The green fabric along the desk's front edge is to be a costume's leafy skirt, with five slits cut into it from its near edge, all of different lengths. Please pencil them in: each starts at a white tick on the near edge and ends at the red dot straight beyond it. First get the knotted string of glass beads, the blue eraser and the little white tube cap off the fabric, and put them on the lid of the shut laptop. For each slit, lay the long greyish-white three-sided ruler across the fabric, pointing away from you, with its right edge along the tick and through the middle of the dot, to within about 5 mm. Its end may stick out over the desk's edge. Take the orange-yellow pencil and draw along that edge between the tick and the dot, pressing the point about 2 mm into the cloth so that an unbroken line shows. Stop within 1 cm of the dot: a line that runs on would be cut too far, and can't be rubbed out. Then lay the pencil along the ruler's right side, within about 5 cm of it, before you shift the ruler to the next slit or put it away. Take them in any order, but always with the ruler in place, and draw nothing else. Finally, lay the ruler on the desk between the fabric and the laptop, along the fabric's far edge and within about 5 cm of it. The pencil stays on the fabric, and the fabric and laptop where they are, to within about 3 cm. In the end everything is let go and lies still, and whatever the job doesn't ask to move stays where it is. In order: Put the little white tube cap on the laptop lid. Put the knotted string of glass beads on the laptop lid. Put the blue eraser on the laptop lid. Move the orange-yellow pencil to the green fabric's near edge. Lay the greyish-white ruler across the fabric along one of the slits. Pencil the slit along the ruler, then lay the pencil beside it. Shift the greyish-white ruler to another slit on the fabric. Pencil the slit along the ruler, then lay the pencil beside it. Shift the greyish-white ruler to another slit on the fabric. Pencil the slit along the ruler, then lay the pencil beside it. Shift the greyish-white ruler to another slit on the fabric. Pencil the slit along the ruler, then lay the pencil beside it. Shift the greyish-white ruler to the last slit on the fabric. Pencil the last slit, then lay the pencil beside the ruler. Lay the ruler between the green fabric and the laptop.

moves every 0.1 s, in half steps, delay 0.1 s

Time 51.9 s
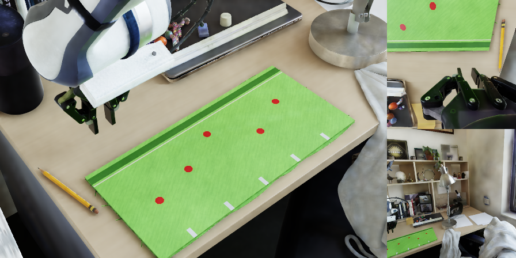C546 R455663408496600504425499434029e523530334

R474484420500482494500
R478482423500482494500
R479482428500482494500
R481482433502482494500
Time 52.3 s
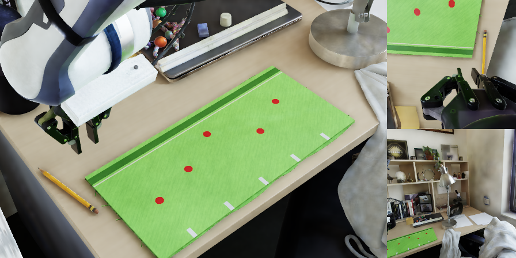C546 R450663399497600501429499430029e521529332

R487484442502484494500
R495484459503488497500
R497484466503490497500
R498482468503490497500
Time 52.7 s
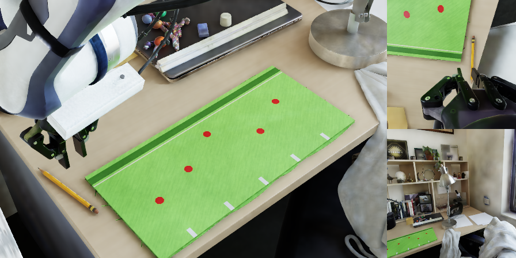C546 R447663393498600500432498426029e520528330

R496482468503490497500
R496482468503490497500
R496482468503490497500
R496484468503490497500
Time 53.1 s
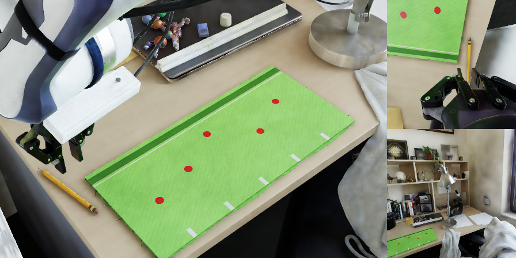C546 R446663390498600499434498425029e520528330

R496484468503492497500
R499482475505492497500
R501482480505494497500
R505482483505494497500
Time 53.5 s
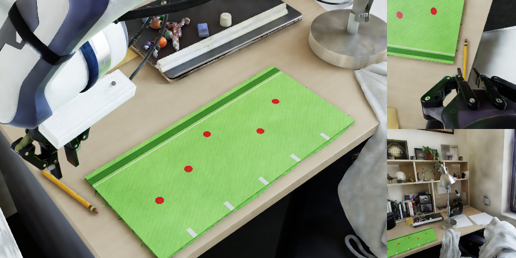C546 R445663388499600498435498424029e519528329

R506482485505494497500
R506482485505494497500
R506482487505494497500
R504484487
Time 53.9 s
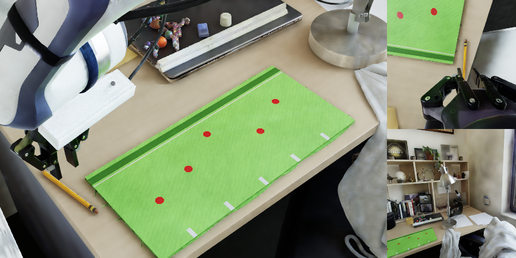C546 R445663387499600499436499423029e519527329

R503488490
R504494495
hold
hold
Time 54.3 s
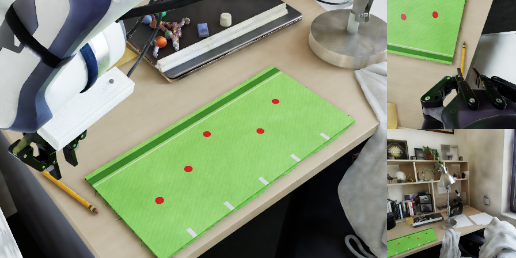C546 R446661386500600500438500421029e520525327

R499504504
R499504504
R497504503
R495504503
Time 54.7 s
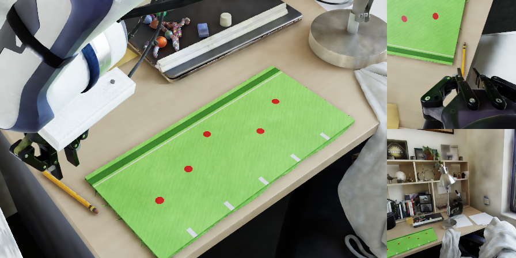C546 R446661386500600501437501422029e520525327

R496504501
R496504501
R496504501
R496504501
R497504503
R497502503
R497502503
R495500503
R495500503
R495500505
R497500503
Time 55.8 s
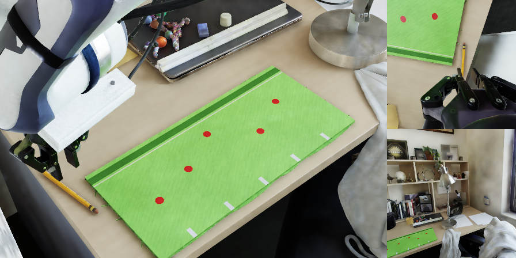C546 R446661385500600500437500422029e520525327

hold
hold
hold
R493520504
R485538508
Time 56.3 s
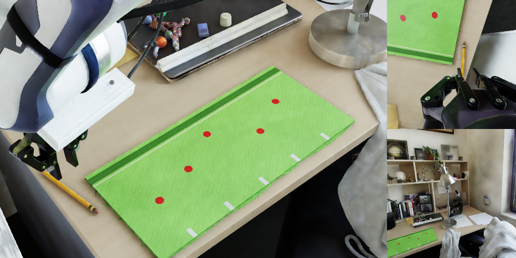C546 R446661386500600500437500422029e520526328

R485536508
R485544508
R488544507
R490542507
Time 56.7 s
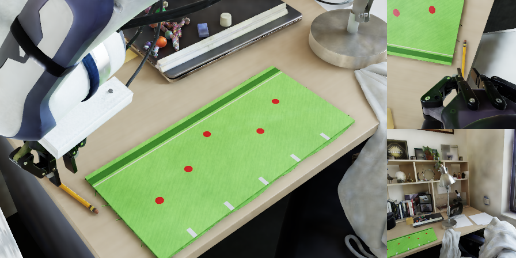C546 R444666386500600499437499422029e519529331

R492532506502498499500
R494526507
R496522505
R498520506
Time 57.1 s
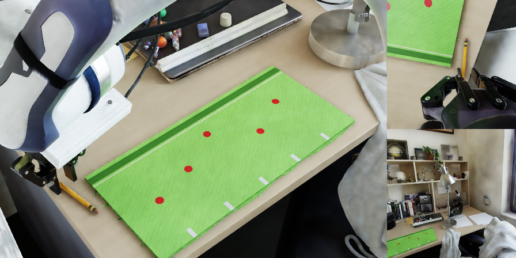C546 R443671387500600499438499421029e517532333

R498520506
R499522504
R499522504
R499516504
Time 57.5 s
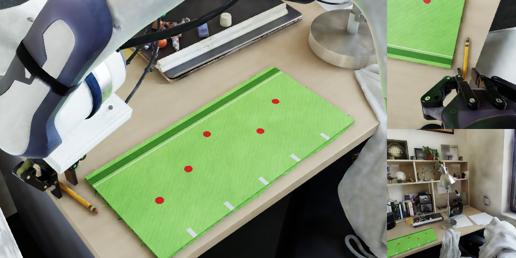C546 R443674387500600499438499421029e516534334

R499510504
R499506504
R501506504
R501506502
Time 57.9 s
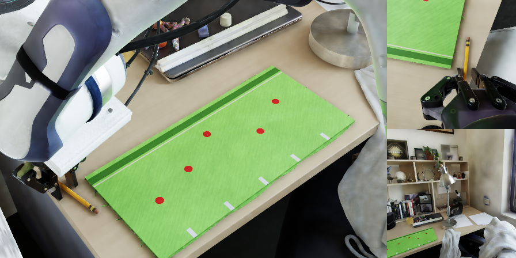C546 R443675387500600500438499421029e516534334

R502506501
R502506501
R502506499
R502506499
R504508499500502500492
R507508498500502500492
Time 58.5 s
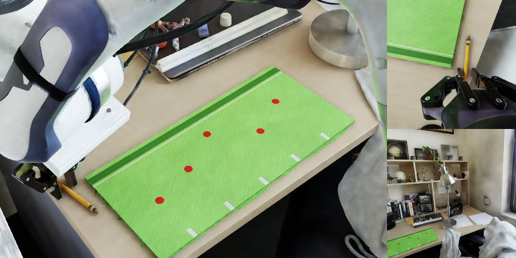C546 R442675387500600500438500421028e515534334

R507506498500500500490
R509506498
R509506496
R511506497
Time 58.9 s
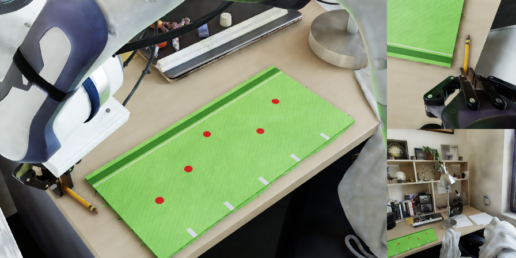C546 R442675387500600501438500421016e515534334

R511506497
R509506496
R509506496
R511506497
R511506497
R509506496
R509506496
R511506497
R511506497
R509506496
R509506496
R511506497
R511506497
R509506496
R509502498500500500493
R509498498500500500493
R509498498500500500485
R509498496500500500491
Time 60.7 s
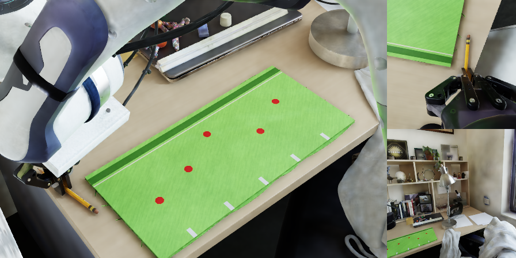C546 R442675388500600501438500421008e515534334

R509498496500500500493
R509498496498500499494
R509498496498500499494
R507498496
R507498496
R507498496
R507498496
R507498496
R507498496
R507498496
R505498495
R505498495
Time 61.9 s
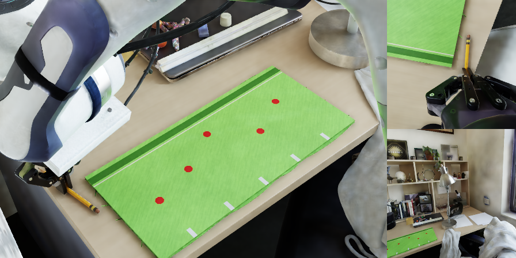C546 R443675388500600501438500422006e515534334

R504498495
R504498495
R504498495
R502498494
R501498496
R499498496
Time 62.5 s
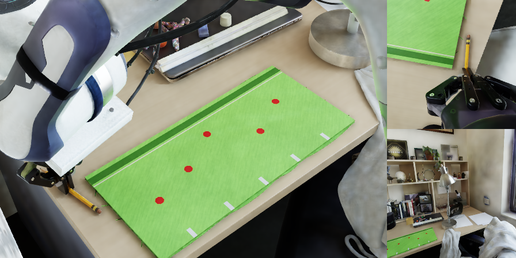C546 R443675388500600500438500422006e515534334

R499498496
R499498498
R499498498
hold
R500466500500510500494
R504432501500520500494
R521418514502536501494
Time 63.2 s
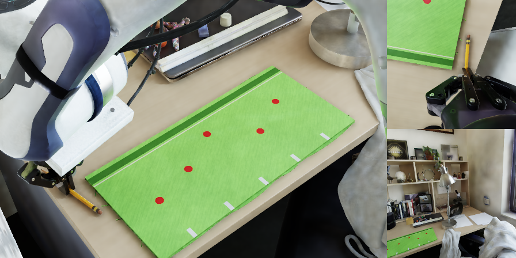C546 R444674387500600499437499423006e516533333

R535416522504546499494
R554438530504554499494
R565462535502558499494
R572482539502558499494
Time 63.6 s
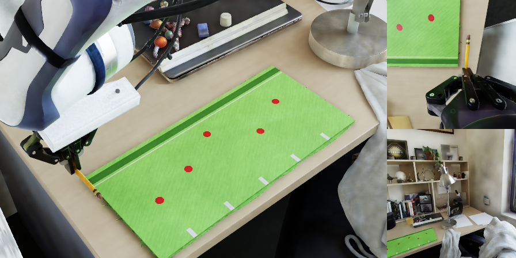C546 R450664391500600499420499440006e520527329

R571492543502558499494
R569494544504558499494
R564494545504560501494
R562492544506560502494
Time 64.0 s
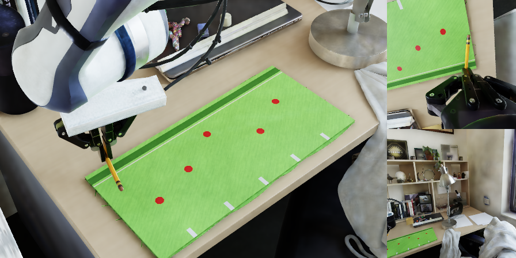C546 R461664396501600498408500461006e523525328

R560492546506558502494
R559492548506558502494
R559492548506558502494
R561494550508558502494
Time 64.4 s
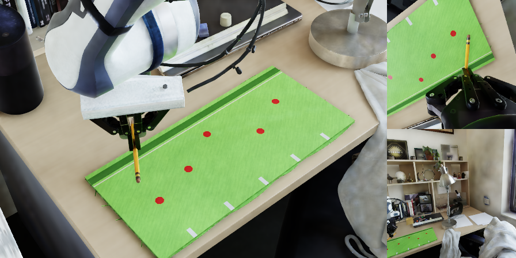C546 R473664401501600497401501488006e525525329

R561494550508558502494
R561494548508560502494
R561494548506560502494
R561494550506558500494
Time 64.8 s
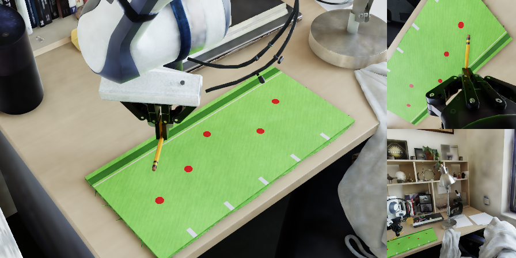C546 R484664407501600498401501516006e527524329

R561494550506558500494
R560494552506558500494
R558494553506558500494
R557494557506558500494
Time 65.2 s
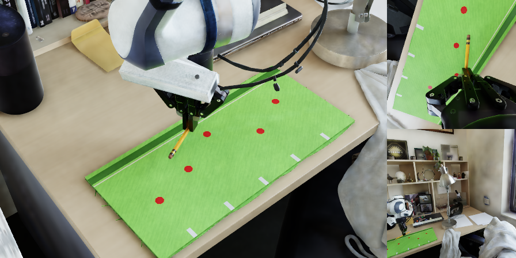C546 R495665412501600498410502543006e529524330

R556494559506558500494
R558496562506558500494
R557498564506558500494
R557502564504558499494
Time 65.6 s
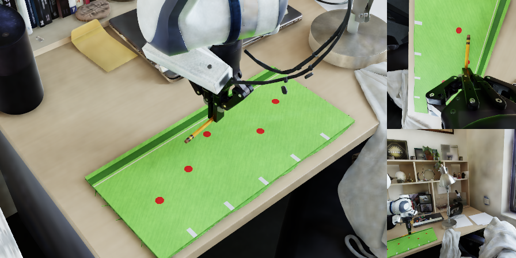C546 R507664418500600499428501569006e532524331

R557504566504558499494
R557508566502558499494
R558510566502558499494
R559510564501558498494
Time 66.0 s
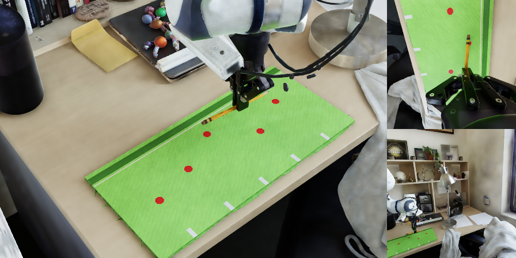C546 R516663423500600500447500585006e533525332

R561510565501558498494
R560510567501556498494
R560510567501556498494
R560510567501556498494
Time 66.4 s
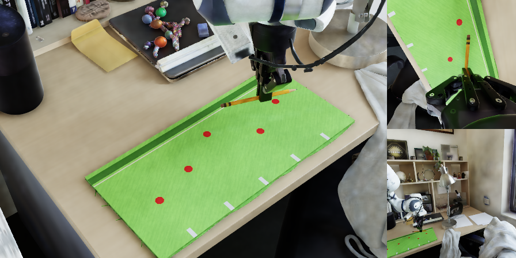C546 R527663429499600500473500596006e535527335

R560510567501558496494
R562510567501558496494
R562510567499558496494
R562512567499556498494
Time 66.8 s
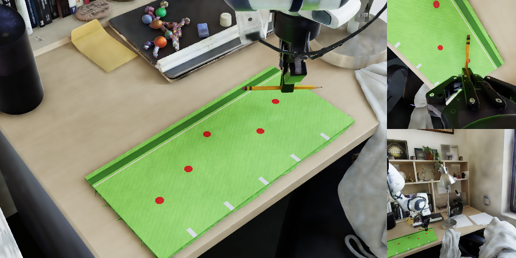C546 R538664435499600500501500600006e536530338

R564512568501556498494
R564512568501556498494
R564512568501558496494
R562518567499558496494
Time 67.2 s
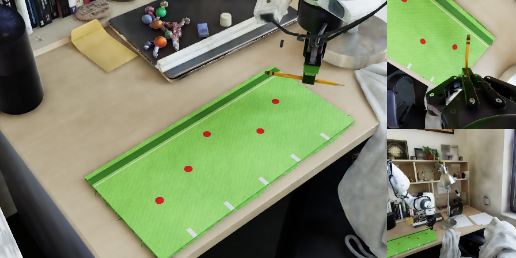C546 R550664442499600500531501595006e538535342

R555522563499554496494
R539522554499540496494
R523532544501530496494
R511538536501522496494
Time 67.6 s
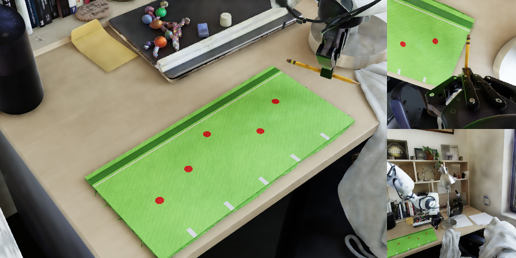C546 R557665446499600499550501587006e539538346

R504542532501520496494
R502540530501516496494
R504534532501514496494
R504526532503510497494
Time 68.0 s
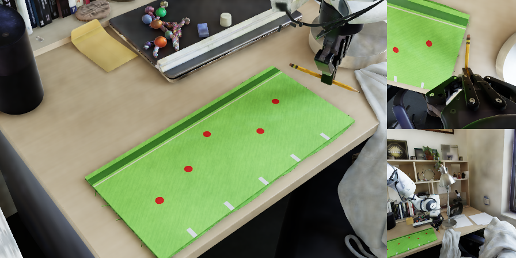C546 R558670447499600498557502582006e539542348

R504524530503508497494
R502524530504506495494
R500526529504506495494
R500526529504506495494
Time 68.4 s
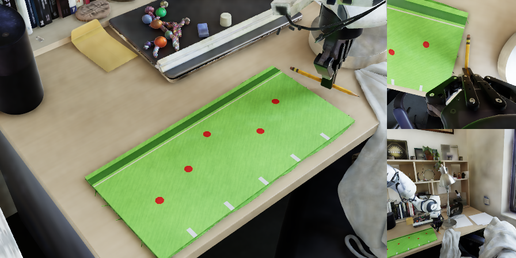C546 R558672447499600498559503581006e539544349

R500522529505506495494
R500516529505504495494
R498512529505504497494
R498510529505504497494
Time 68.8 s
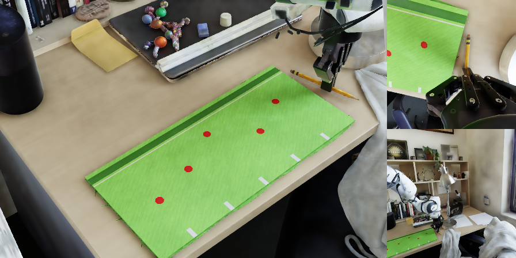C546 R558674447499600498559503581006e539545350

R498510529505504497494
R498510529503504497494
R498510522
R500510516
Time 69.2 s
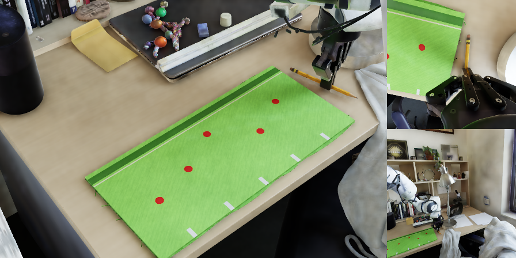C546 R558674449499600499560501580006e539546350

R500506508
R501502504
hold
R501498496
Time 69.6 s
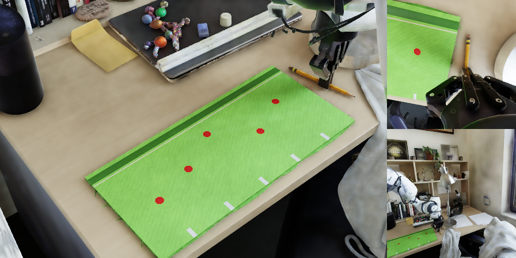C546 R558676451500600500561500579006e539548351

R502498494
R502498494
R502498494
R502498494
R502498494
R501498496
R499498496
R499498496
R499498496
R499498496
R499498496
R499498496
R499498496
R499498496500500500518
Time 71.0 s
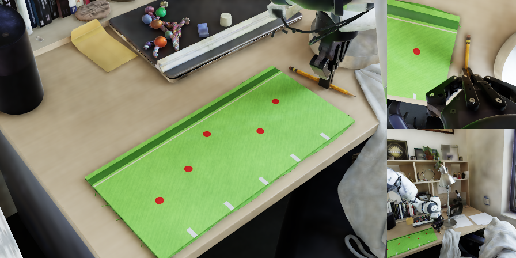C546 R558676451500600499561500579006e539548351

R499498496500500500518
R499498496500500500516
R499498496500500500507
R494462498500498500500
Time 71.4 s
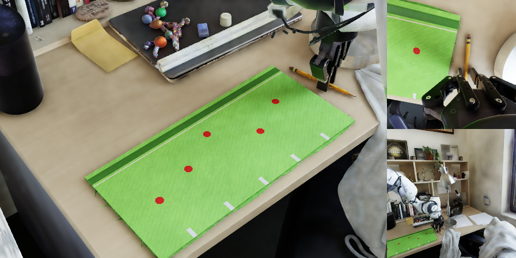C546 R559676451501600499561500579024e539547351

R491424502500496500500
R469408516502480499500
R447406527503464497500
R428434534504452495500
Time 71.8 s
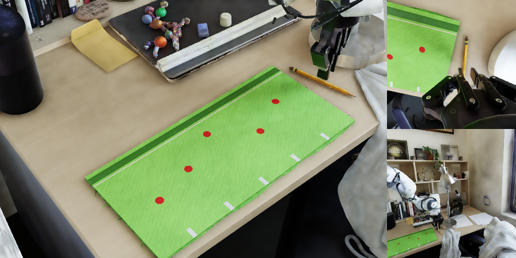C546 R557667452501600499557500582024e539544349

R418464540502444492500
R419488546502442492500
R423498551502440492500
R426502558503440490500
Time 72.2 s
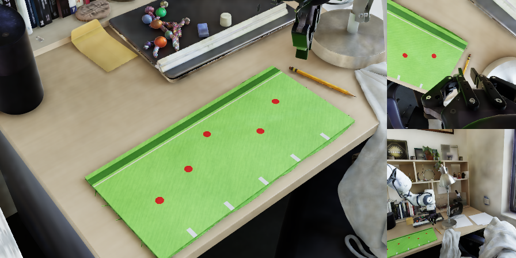C546 R545659455504600501535497594024e536541347

R428506563505440491500
R426508565505440491500
R424508564503440490500
R424508566503438490500
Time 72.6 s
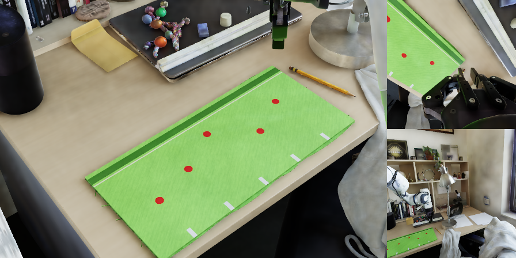C546 R533657461506600505508495600024e533544348

R424506566503438490500
R423508568503438490500
R424508566503440490500
R444512553502456494500
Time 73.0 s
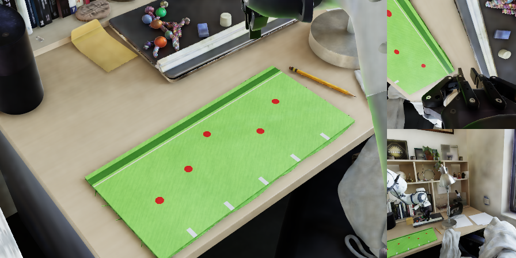C546 R522656467509599508479494598024e530549350

R449514550502460494500
R454514547502462494500
R454512545502462494500
R460514539504468495500
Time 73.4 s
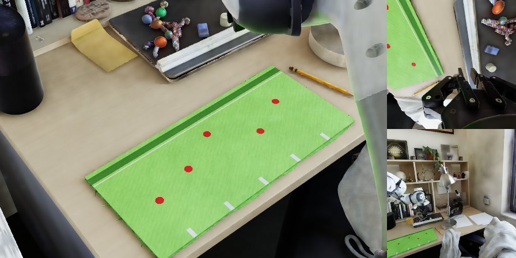C546 R515655472509599510461494592024e528554352

R463514535503472497500
R469514531501474496500
R469514529501476496500
R472514527501478496500
